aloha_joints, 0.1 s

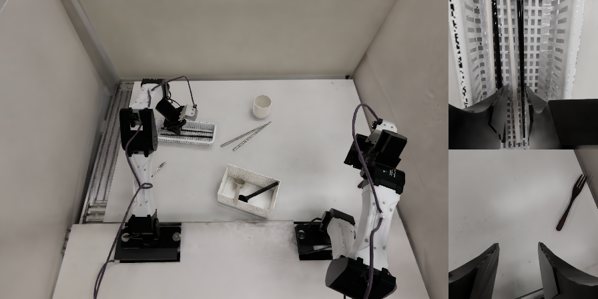R joints -26 42 47 -45 -4 -2, 205 -385 212, 69 -27 -67, -37 -93 0, 44. L joints -1 139 117 -76 31 96, 439 236 33, -13 -50 -86, -99 11 9, 23. Camera -173 53 951, 49 -1 -87, -2 -100 0
[-0.024, 2.432, 2.040, -1.320, 0.540, 1.679, 0.24, -0.452, 0.737, 0.823, -0.780, -0.063, -0.036, 0.48]

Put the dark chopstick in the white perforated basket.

[-0.027, 2.432, 2.045, -1.338, 0.540, 1.675, 0.24, -0.452, 0.737, 0.823, -0.780, -0.063, -0.036, 0.49]
